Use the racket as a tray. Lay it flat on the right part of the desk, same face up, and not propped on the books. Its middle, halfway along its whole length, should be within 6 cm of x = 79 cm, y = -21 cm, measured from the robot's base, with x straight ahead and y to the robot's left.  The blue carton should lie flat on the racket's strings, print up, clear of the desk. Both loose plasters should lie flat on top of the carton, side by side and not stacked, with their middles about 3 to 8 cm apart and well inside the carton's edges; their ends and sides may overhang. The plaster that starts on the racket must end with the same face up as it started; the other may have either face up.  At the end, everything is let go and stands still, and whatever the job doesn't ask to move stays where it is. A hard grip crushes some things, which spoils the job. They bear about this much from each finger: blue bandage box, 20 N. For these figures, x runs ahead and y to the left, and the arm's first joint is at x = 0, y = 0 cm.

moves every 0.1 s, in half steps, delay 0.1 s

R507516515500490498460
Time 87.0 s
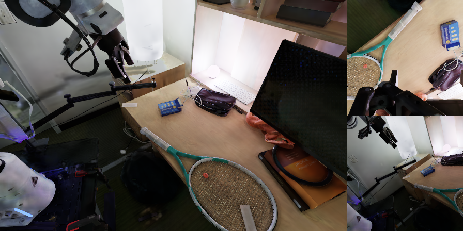C543 R466576386527595516496484599088e346503313

R516532531498480496460
R524552550498468494460
R527566562496460494460
R531576567497454492464
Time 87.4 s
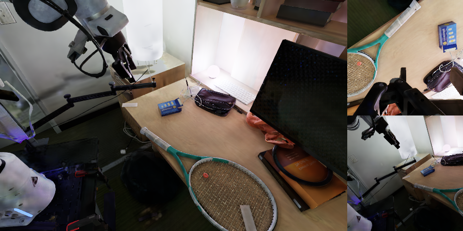C543 R468581391527594519485485598056e351502315

R533576569497450492473
R533576569499448490483
R533572569499446490492
R533570569501446490500
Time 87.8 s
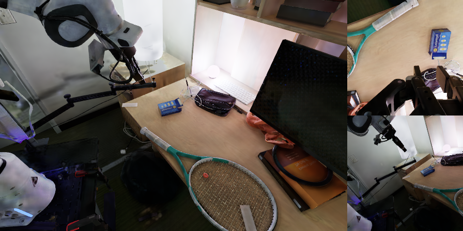C543 R473592400526594523461488591029e362499318

R535568569503444490500
R537564571503444490500
R539564571505442490500
R539564573505442490500
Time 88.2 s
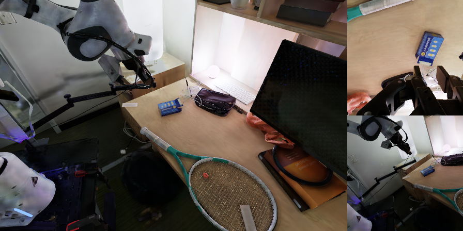C543 R476602409523592530437490577029e375499323

R539564573505442488500
R541562571505444488500
R541562571507444488500
R541562571507444488500
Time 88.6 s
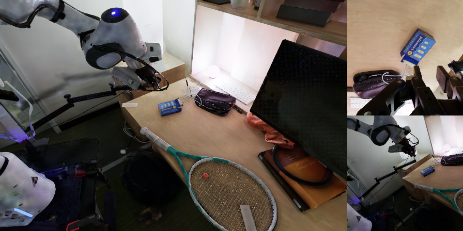C543 R480612419517591538418492557029e387501330

R543562571509444489500
R543564573509444489500
R542564575509444489500
R540566577511444491500
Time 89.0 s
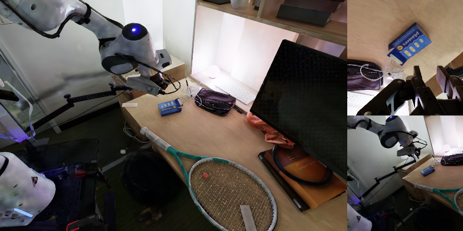C543 R485622428510589545405495532029e399506337

R540566577511444493500
R538566575512444495500
R538566575512444495500
R537568575514446497500
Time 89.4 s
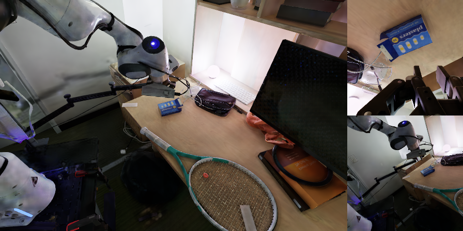C543 R489632437500587549400497505029e412514344

R534568577514448497500
R530570576514450497500
R527568572512454497500
R522550554510464499500
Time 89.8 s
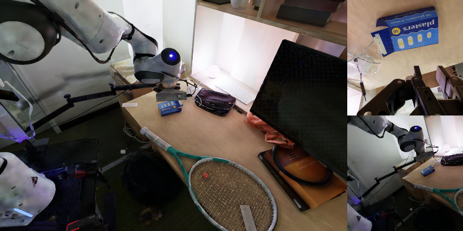C543 R491643447489584552402499481029e423524348

R517544545508470499500
R513536539506474498500
R509532535506478498500
R506528531504480498500
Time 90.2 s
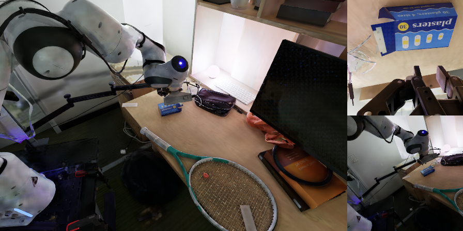C543 R493650453483583553405499470029e430533352

R504520520504484498500
R503516516502488498500
R501512512502492498500
R499512512500494498500
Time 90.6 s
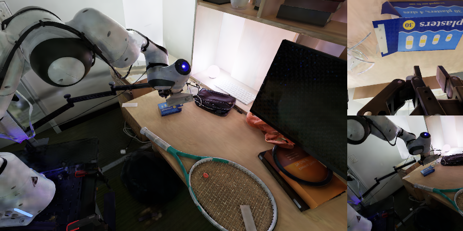C543 R493653456481582554406500466029e432537353

R497514510500494498500
R497514512500494498500
R497516512
R499512510500494498500
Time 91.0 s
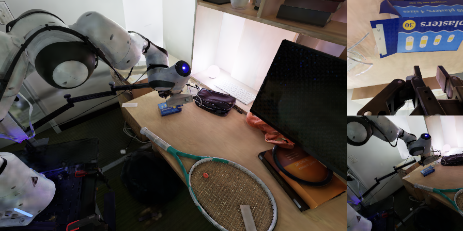C543 R492655457480582554406499466029e433539354

R502508506500494496500
R502504504500496496500
R502500502498496496500
R502498502498496496500
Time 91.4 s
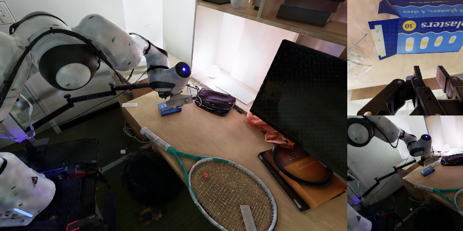C543 R492656458479582554406499466029e434540354

R502498502498496496500
hold
hold
hold
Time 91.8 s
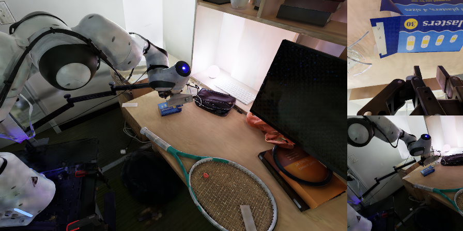C543 R492656458479582553407500464029e434540354

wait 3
R497516510
R490530521
R488544531
R485554539
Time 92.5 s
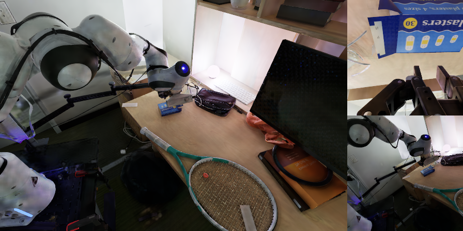C543 R491658460479582553407500463029e434542356

R487556535
R492554529
R499540520
R503528512
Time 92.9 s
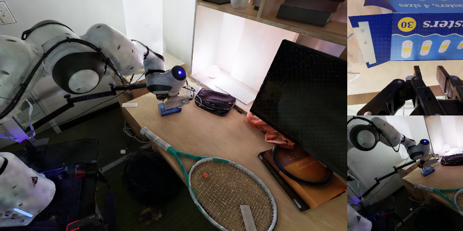C543 R488667464479582553407500463029e435547359

R508512495
R509504481
R507500456494504496500
R505500436486502495500
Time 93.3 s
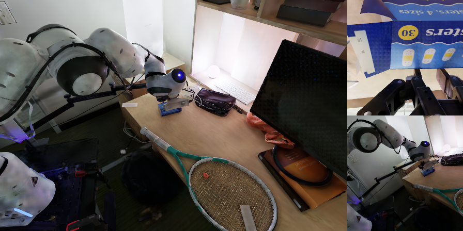C543 R489668464480583553407500464029e435548359

R498500418482502493500
R491496409479502492500
R488490423482504495500
R483488437488504499500
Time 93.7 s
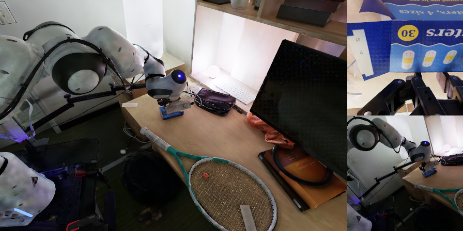C543 R491670454483587547407502462029e434545358

R483462455492506499500
R486438467494506502500
R490436471490520499500
R492444471486536499500
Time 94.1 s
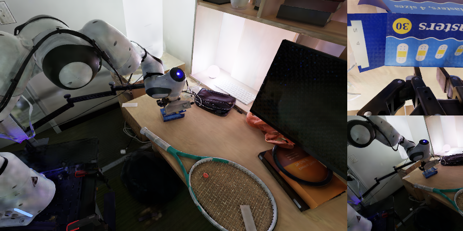C543 R491666452485588545407502464029e432540357

R490462469482548501540
R488476469480554499540
R490482471480556500540
R492484469480556500540
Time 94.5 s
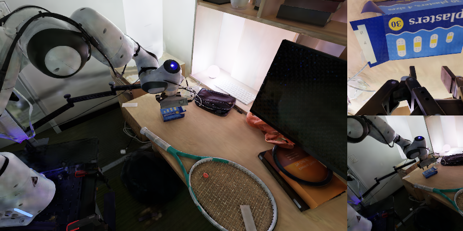C543 R492662450495591541401501486050e426535359

R496486468480558500537
R498486468480558502529
R498488468482558503520
R498490470484558505511
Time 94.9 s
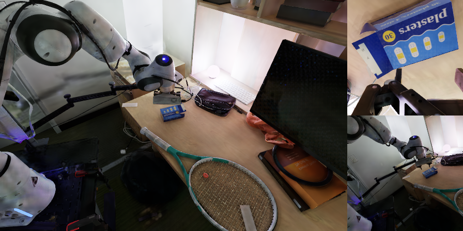C543 R494661448504595532401501512086e420533364

R498492470484558505500
R498494470483560507500
R496496470483560509500
R494500471483558511500
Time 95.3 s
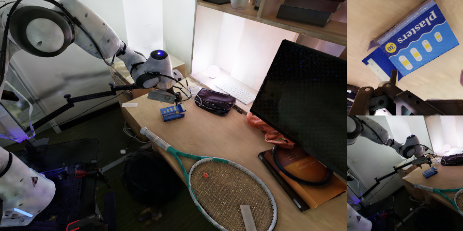C543 R495660446511597523407502538088e414532369

R496502474483558513500
R500504478485558513500
R503508480485558513500
R507514482485558513500
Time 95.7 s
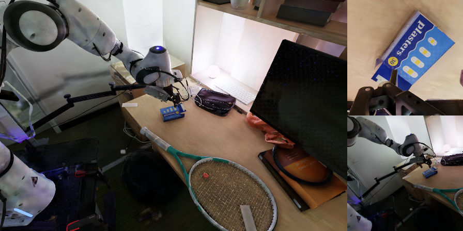C543 R495659443511599513421500561088e411533372

R507518484485558515500
R507522486487558515500
R505524490487558515500
R503526490489558517500
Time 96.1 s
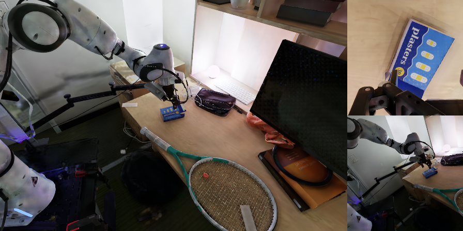C543 R497660441507600505439500580088e410536375

R500526494491550513500
R498528498493540512500
R494530500495532512500
R492524499497524510500
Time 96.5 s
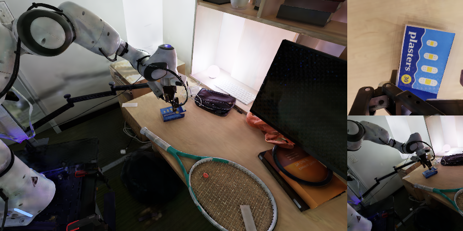C543 R498663441503600500455501589088e411540377

R492518499499518508500
R492512499499512508500
R490508499499510508500
R490506499500510506500
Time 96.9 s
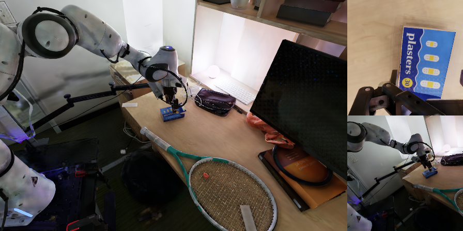C543 R498665441503600499458502591088e412542378

R490506499502510506500
R492506497502508506500
R494504498
hold
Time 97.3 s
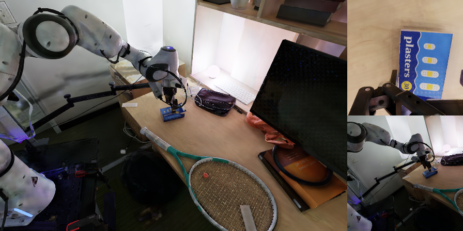C543 R496665441500600499462501592088e412542378

hold
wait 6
R500500498500504500500
R502500494500510500500
R504518494500510500500
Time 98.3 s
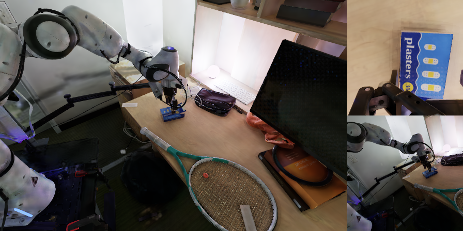C543 R497665440499600500464500593088e412543378

R504536496500508500500
R504546498
R504552504
R508544507
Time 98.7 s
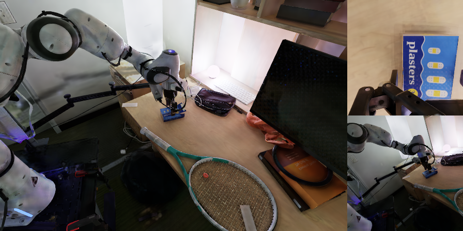C543 R496670439498600498467501594088e413545379

R509534509
R508522507
R506512504
R504506504
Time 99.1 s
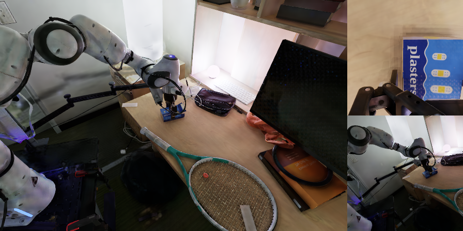C543 R496675439498600498467501594088e414548380

R504502506
R504502504502500496483
R504502504502500496483
R506502504502500496487
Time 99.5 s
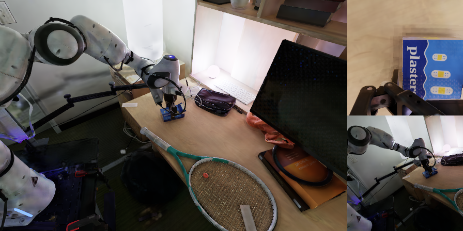C543 R496675439498600498467501594075e414548380

R504502502
hold
hold
hold
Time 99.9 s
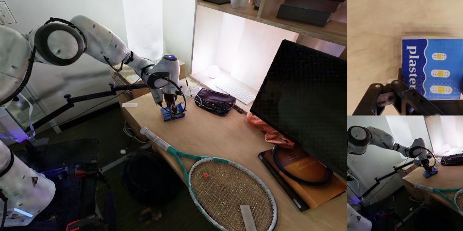C543 R497675440499600499467500594072e414548380

R498502496
R498502496
R498502496
R498502496
R496482496
R496462496
R503422480
R509386465
R519388437498496500500
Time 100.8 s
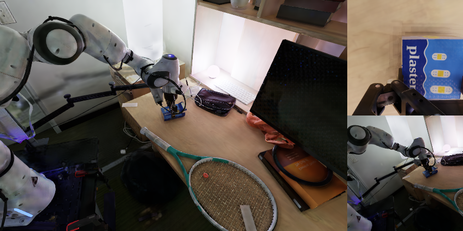C543 R499670440501600500467500594072e414545378

R523406413498494502500
R523434401498492506500
R524458395496490506500
R528472398496488506500
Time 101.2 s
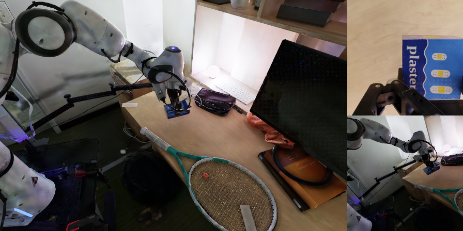C543 R505661428501600501467500595072e415537373

R527478402496488504500
R531478406498486504500
R533476406498486502500
R537476409500486500500
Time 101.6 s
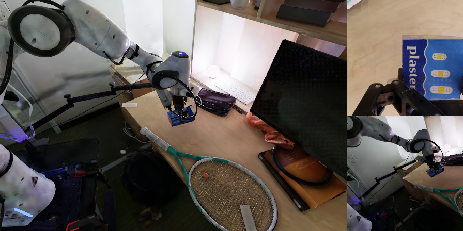C543 R510661414500600500465500594072e418535368

R539476409500486500500
R539476411500486500500
R537476412500486500500
R539476413500486500500
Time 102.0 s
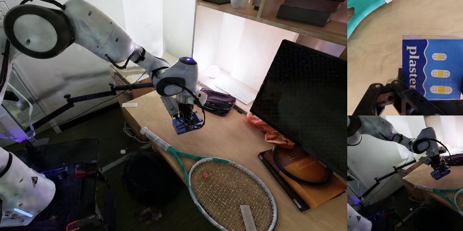C543 R517660401500600500462500592072e422533363

R539476413500486500500
R538476415500486500500
R538478415500486500500
R538478415500486500500
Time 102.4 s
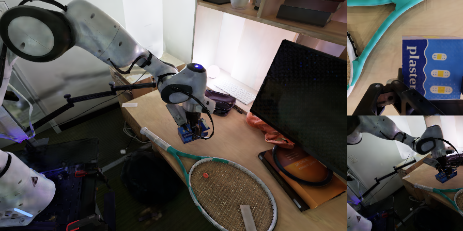C543 R523660387500600499459501591072e425533358

R538478417500486502500
R540478417500486502500
R542478419502486502500
R544476421502486500500
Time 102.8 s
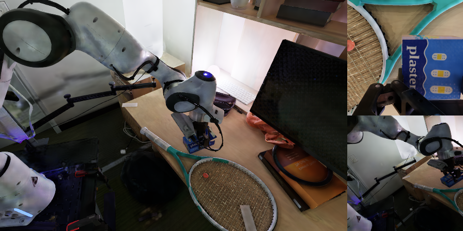C543 R529660374500600499456501590072e429533353

R548476419502486500500
R548476419500486502500
R550478422500486502500
R550482420500486502500
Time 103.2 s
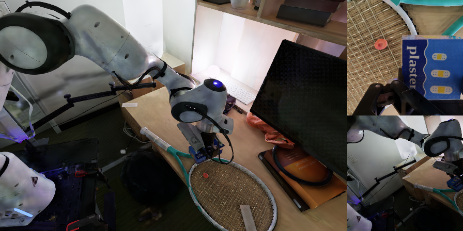C543 R535659361501600500453501588072e432533348

R550486420500486504500
R550488420498486504500
R552492418498486504500
R554494418498486504500
